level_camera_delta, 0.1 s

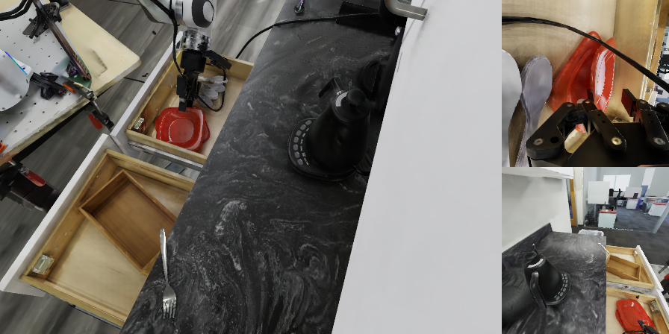R -212 808 607, -21 57 -79, -17 -82 -55, 46. Camera 714, -1 90 45, 100 1 0

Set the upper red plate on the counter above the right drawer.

R495507503497503504499
